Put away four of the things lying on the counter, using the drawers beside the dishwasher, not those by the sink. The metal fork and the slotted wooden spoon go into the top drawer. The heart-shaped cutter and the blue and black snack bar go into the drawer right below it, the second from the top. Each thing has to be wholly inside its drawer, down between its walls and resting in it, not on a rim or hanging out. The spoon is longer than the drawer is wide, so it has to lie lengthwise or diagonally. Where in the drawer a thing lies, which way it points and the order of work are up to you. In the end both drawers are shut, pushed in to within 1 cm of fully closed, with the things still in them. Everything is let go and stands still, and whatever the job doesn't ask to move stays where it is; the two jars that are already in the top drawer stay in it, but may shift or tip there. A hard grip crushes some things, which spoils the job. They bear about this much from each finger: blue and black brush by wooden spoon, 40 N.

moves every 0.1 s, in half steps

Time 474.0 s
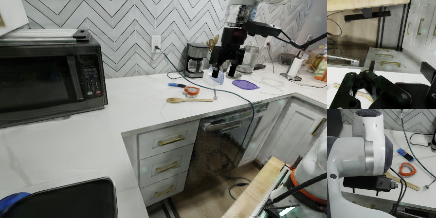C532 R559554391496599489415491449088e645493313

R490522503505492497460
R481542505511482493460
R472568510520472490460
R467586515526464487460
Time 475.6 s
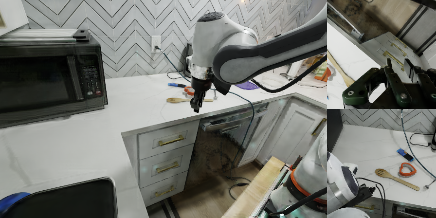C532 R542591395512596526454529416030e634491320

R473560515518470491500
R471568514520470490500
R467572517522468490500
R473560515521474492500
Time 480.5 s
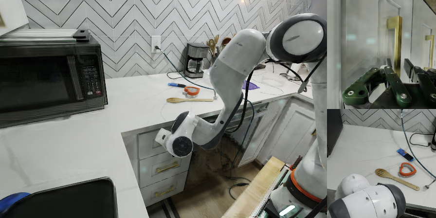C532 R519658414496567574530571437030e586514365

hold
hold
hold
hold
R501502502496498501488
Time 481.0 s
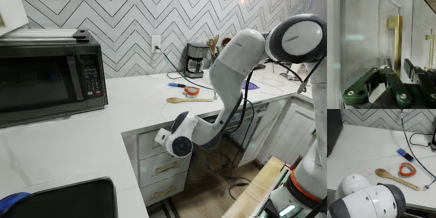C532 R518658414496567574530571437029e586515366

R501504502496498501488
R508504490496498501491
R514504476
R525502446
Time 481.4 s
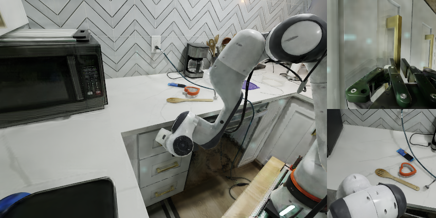C532 R519659414495568573529571436019e586515366

R535500422
R538498417
R549498396
R555498382
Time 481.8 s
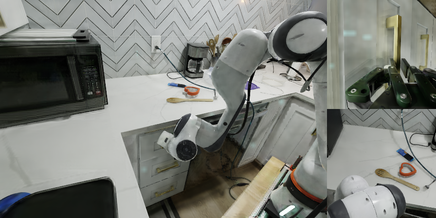C532 R521659408495568574529572436019e587513364

R560498370
R551498389
R553498387
R554498384
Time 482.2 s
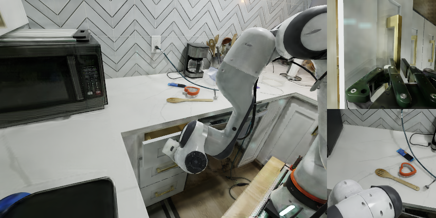C532 R526659397494567574529572437019e587511359

R556498377
R548498394
R551498389
R553498387
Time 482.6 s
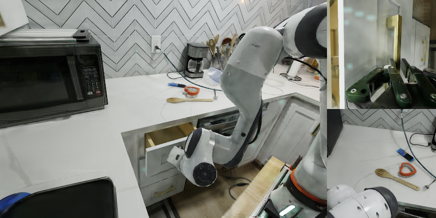C532 R531659387494567574529572437019e587509355

R556498377
R547496396
R550496392
R551496389
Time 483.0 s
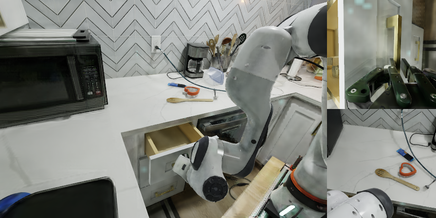C532 R536659376495567574529572437019e587507351

R553496382
R544496401
R547496396
R548496392
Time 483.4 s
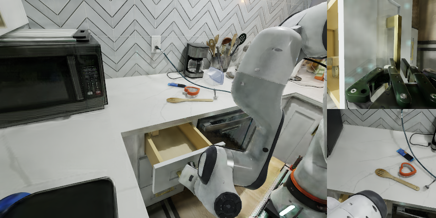C532 R541659365495567574529572437019e587506347

R552496385
R543496404
R543496404
R538496411
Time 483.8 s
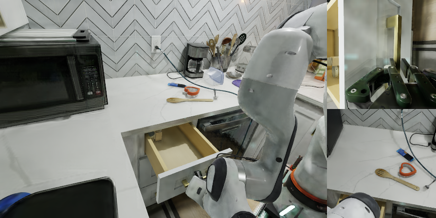C532 R546659355495567574529572437019e586506343

R537496415
R535496420
R531496430
R529496436
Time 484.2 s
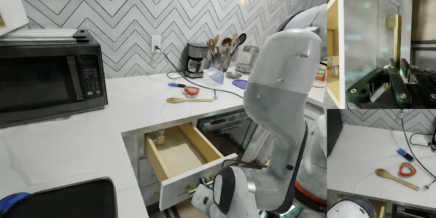C532 R549658348495568573529571436019e586506340

R526496443
R525496448
R524498450
R526498452
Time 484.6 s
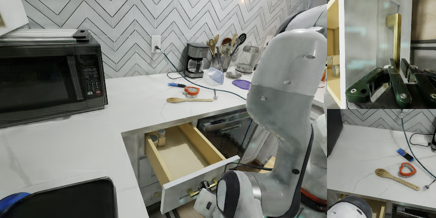C532 R550658345494568573529572436019e586506338

R528498451
R527500453
R526500458
R524500465
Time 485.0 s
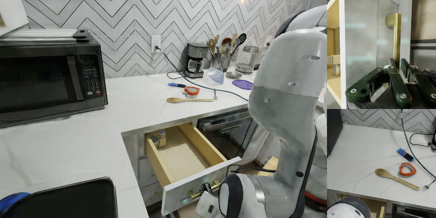C532 R550658343494568573529572437019e586505337

R522500467
R523500469
R523500469
R521500472
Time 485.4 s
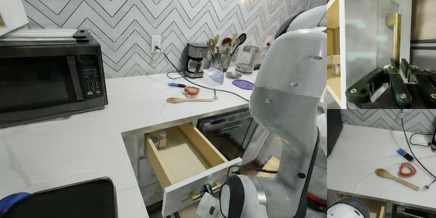C532 R551658341494568573529571436019e586505337

R519500476
R516500481
R515500486
R512500491
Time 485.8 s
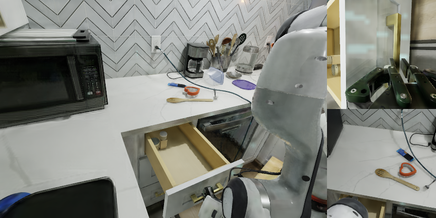C532 R552658339494568573530571436019e586505336

R509502495
R508502498
R508500500
R508500500
R508502500
R508500500
R508500500
R508500500
R508500500
R508500500
R508500500
R508500500500502500510
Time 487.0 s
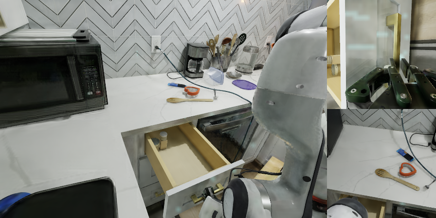C532 R552658339494568573530571436020e586505336

R508500498500502500510
R506498500500502500507
R500496508
R502474483
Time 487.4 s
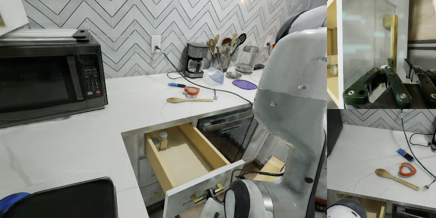C532 R553658337495569572530570435029e586505335

R506452459
R507410455492502500500
R504374460482500501500
R489340505476500504500
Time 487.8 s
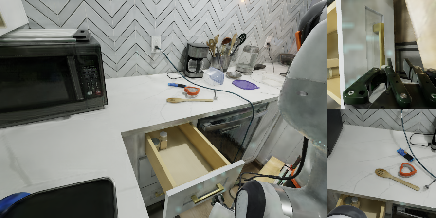C532 R558653327501574567528564429029e594500331

R478364541486498510500e783436366
R461344572488498518500e808472374
R455370572495494520515
R454366583493494519515
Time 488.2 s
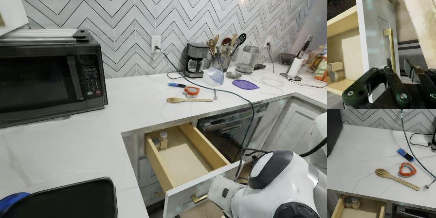C532 R557635329504582557524555420036e630492315

R460368589489494513512
R459378608486494508500
R454388622487494506500
R461412618490494503500
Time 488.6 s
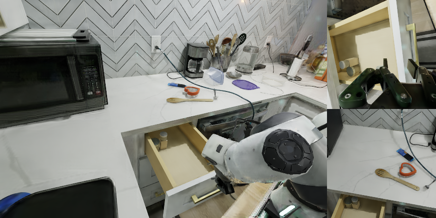C532 R550619343500586552520551416044e649494313

R467432608492496500500
R469444601493496498500
R473458578497494497500
R475462583497494497500
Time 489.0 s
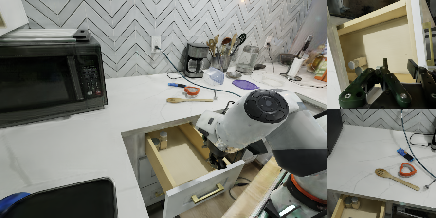C532 R547612355499588547519546414044e651494313

R475462592497494497500
R475460606495494497500
R477466593497494497500
R481474598497496497500
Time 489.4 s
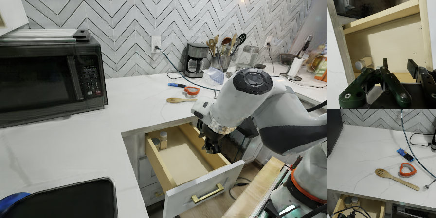C532 R545608365499590543518543411044e650494314

R484480604497496495500
R485482616495496495500
R487484599497494495500
R491488604497494495500
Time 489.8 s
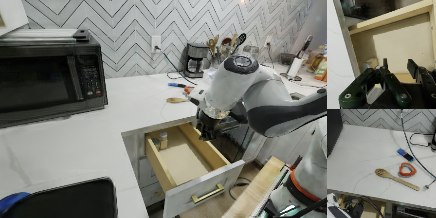C532 R544606376498592539517539409044e647493317

R493492607495494495500
R497492621492494494500
R499494604497496495500
R497496606494496493500
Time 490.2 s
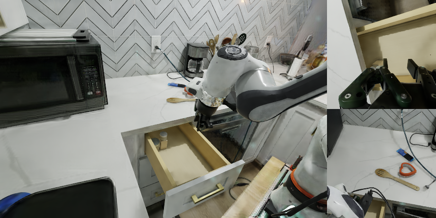C532 R544605386498594535516535408044e644492320

R498498608492496494500
R499496618490496494500
R500498599493496496500
R501500603491496496500
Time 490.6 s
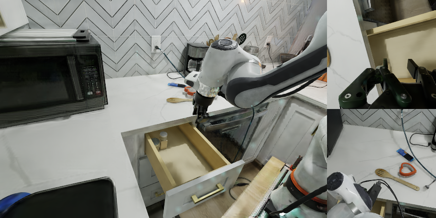C532 R544604399499595530516530406044e638491326

R501500605491496496500
R502500617489498497500
R502500601491498496500
R503502605491498496500
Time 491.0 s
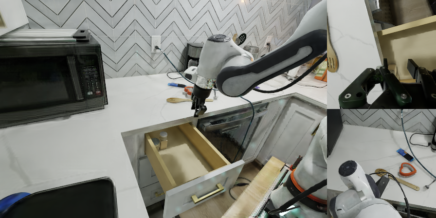C532 R544604410498597525514525404044e633490331

R506502606490496494500
R509500618488496495500
R510500601490496494500
R513502604490498492500
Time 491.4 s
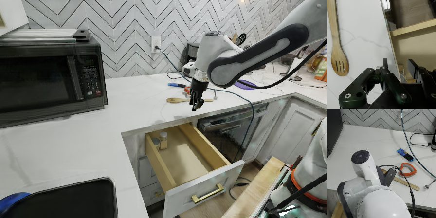C532 R543604422497598520513520403044e627491337

R514502606490498492500
R514500616487498491500
R516500599490496492500
R515502604490496492500
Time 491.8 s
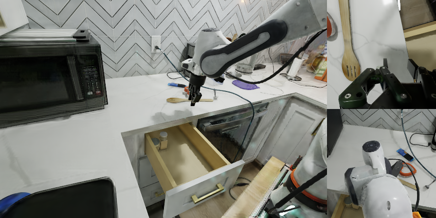C532 R544604434497599515512515402044e621492344

R516502606488496493500
R518502615486496493500
R518502599488496493500
R519504603490496492500
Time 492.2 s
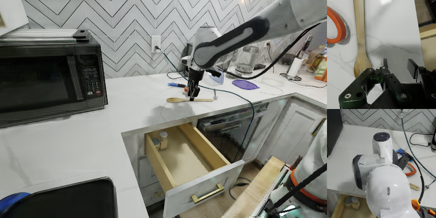C532 R544603445497599510511510401044e615495350

R518504599490496492500
R518502597488496493500
R520502590490496494500
R519502580490496494500
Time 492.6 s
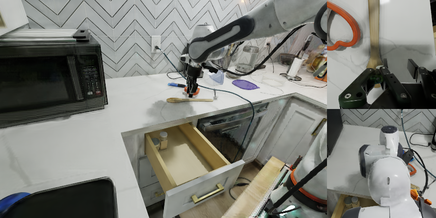C532 R544603455498600505510505401044e610498357

R521502569492496494500
R520502561492496494500
R521502554495496495500
R524502550495496495500
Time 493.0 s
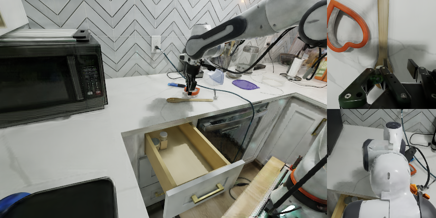C532 R543603459498600503510503401044e607501361

R525502547495494495500
R526500545495494495500
R526500545495494495500
R525502539497496495500
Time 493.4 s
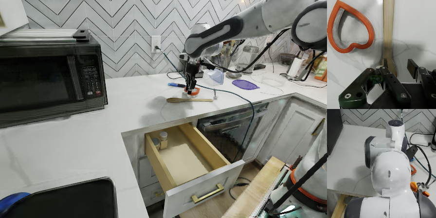C532 R543603463498600501510501400044e605503364

R526502535497496495500
R524502529497496495500
R525502524497494495500
R527502524499494496500
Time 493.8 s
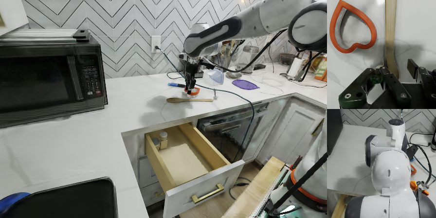C532 R543603464498600501510501401044e605503365

R527502524499494496500
R524502520
R516500514
R508500506
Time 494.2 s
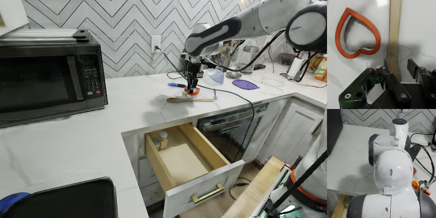C532 R546604467499600500512500401044e605504366

hold
hold
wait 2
R502526499499500498492
R502554501499500498492
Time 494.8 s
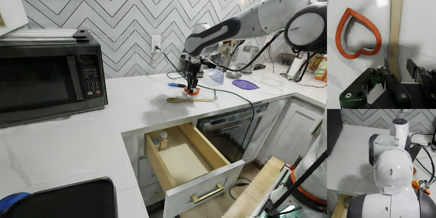C532 R547604467500600500512500401041e604504367

R502570501500500500494
R501576504
R501564502
R498548501
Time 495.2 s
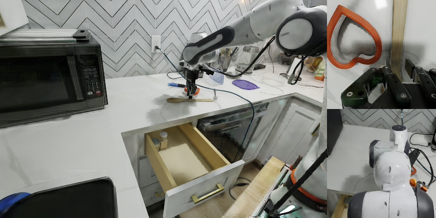C532 R547615467502600499513498401035e602507370

R498532499
R498522499503502505500
R498516499503502505500
R498512499503502505500
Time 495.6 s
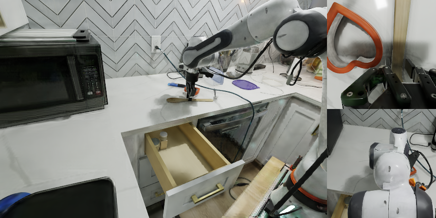C532 R548618468502600499513499401035e601508370

R497510497
R497510497
R497508497
R498508499
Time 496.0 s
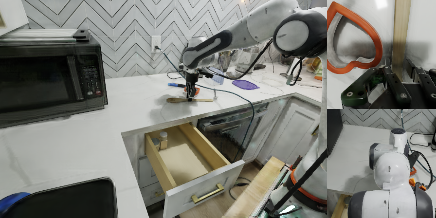C532 R547618468502600499513499401035e601508370

R498506499
R498506499
R499506496501502504464
R499502496501502504464
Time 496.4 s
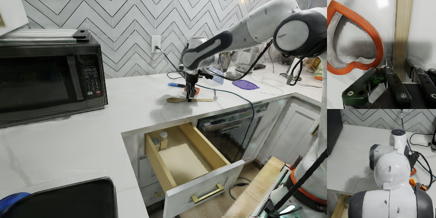C532 R547619468501600500513500401027e601508371

R499498496499502502468
R499496496499502502477
R498496494499500502477
R498496494500500500477
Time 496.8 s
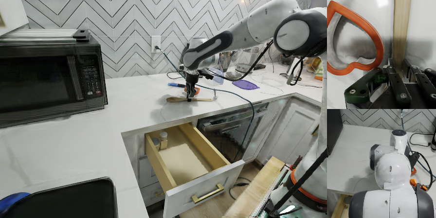C532 R547619468500600500512500401023e602508371

R500478494
R500458494500502500490
R501422479499516498490
R504392462497528497490
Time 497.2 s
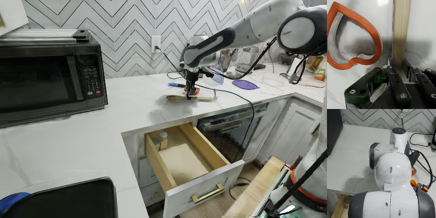C532 R546614467499600500509500400023e603506368

R504400437497540495490
R505418418498544494490
R509450425498536492490
R515478417499536490490
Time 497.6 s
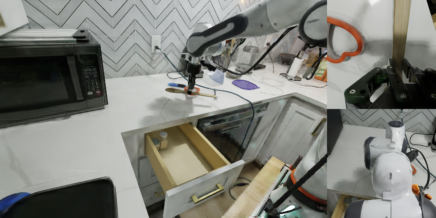C532 R544602457497600498489498401023e608500361

R520494414499540488490
R522500426499536488490
R518500421501538489490
R516498419503540489490
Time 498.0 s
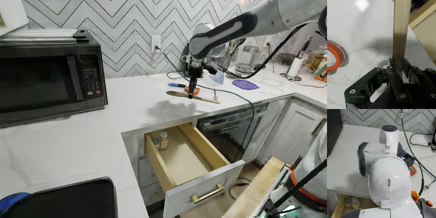C532 R544603446499600496473496404023e611497355

R514498430504536491490
R511496427504538493490
R512496422504540493490
R514496436506536492490
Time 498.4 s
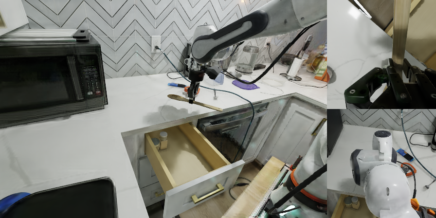C532 R544603433500600494455495411023e615494350

R512496430506536492490
R511496425506540492490
R512496437506536492490
R511496431506538492490
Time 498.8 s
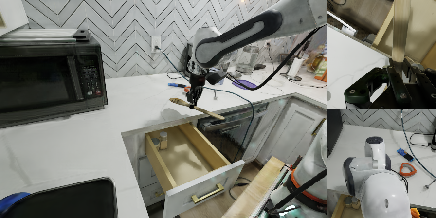C532 R544604420500600493437495422023e621492343

R511496427504540493490
R511496439504536493490
R509496433507538494490
R508496430507540494490
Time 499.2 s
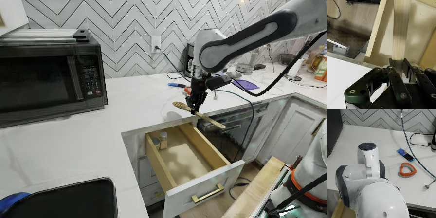C532 R544605408501600492424496436023e625491338

R506496438505536495490
R507496432505538495490
R504494429505540495490
R502494437503536497490
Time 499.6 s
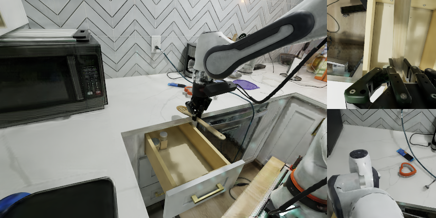C532 R545605398502600493414498449023e629491333

R500494438503534497490
R500494444502532499490
R499492449500530500490
R496492455500526500490
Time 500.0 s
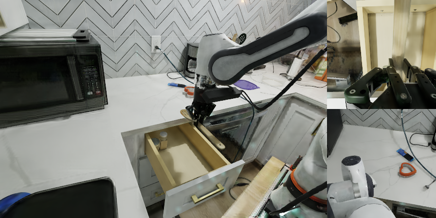C532 R545606388503600493407500464023e633490329

R495492466500522500490
R495492472500518500490
R494492477500516500490
R492492479500514500490
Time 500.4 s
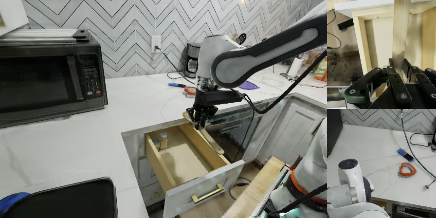C532 R545606383502600492404500471023e635491327

R493490481500514500490
R493490481500512500490
R493490481500512500490
R492490486501510502490
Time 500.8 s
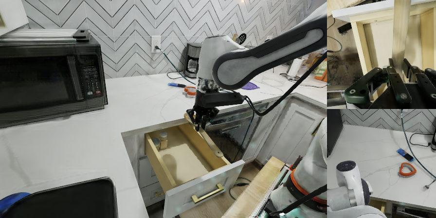C532 R545606380502600492403500476023e636491326

R492490492501506502490
R493490496
R491490498
R491490498
